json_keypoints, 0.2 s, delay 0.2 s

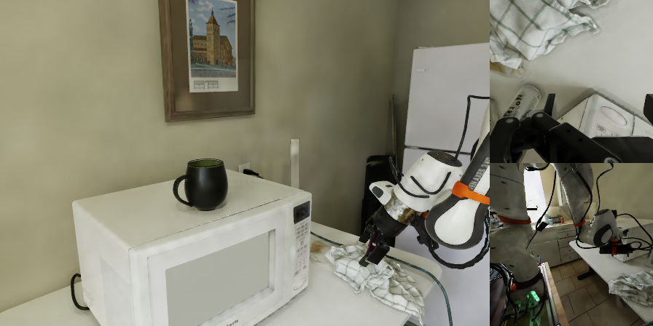R 561 -110 150, 51 -7 -86, -40 87 -30, 88. Camera 232 736 595, 65 -73 -22, -74 -67 -1
{"arm": {"points": [500.3, -102.1, 252.7, 582.7, -157.0, 166.2, 539.9, -63.5, 133.3]}}

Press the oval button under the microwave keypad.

{"arm": {"points": [527.3, -57.2, 193.4, 629.5, -86.1, 115.7, 580.1, 6.8, 91.3]}}
